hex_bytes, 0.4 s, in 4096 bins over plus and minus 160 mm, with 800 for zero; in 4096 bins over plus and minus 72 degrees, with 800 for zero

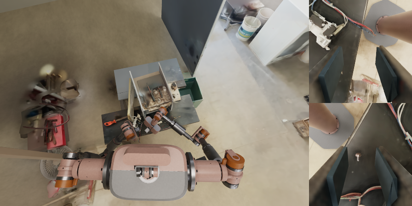R -67 1298 287, -26 96 -10, -69 -11 71, 27. L -178 1217 241, 8 100 3, 43 0 -90, 34. Camera 1353, -1 92 39, 100 1 0

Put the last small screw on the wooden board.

7E17D789080B801812A42800800800800800800929
